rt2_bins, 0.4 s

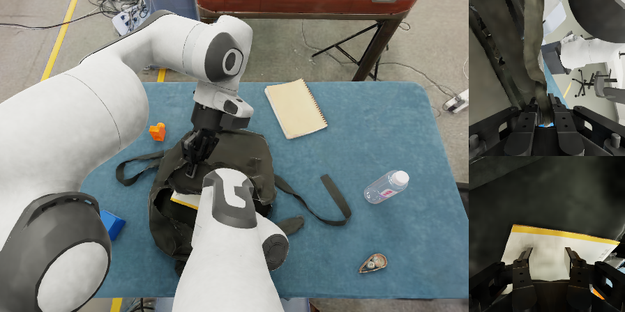R 402 23 40, 43 34 -84, -9 94 33, 40. L 453 84 232, -72 31 -62, -48 41 77, 9. Camera 216 -19 861, 39 1 -92, 1 -100 -1

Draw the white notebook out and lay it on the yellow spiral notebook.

0 129 128 128 129 129 128 135 128 128 128 128 128 128 254
